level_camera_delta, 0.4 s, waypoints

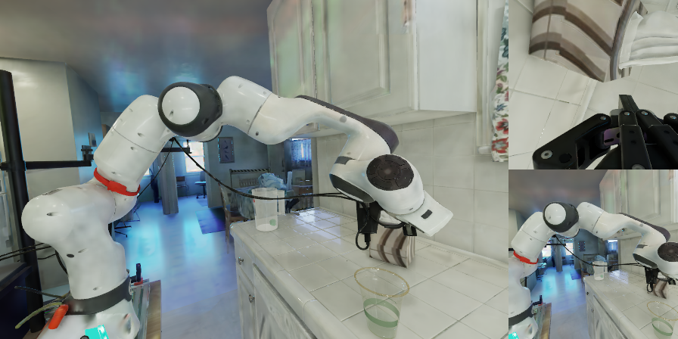R 441 216 583, 59 50 63, 20 -85 48, 0. Camera 388, 0 7 100, 100 7 0

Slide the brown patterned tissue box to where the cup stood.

R539522514509506509500
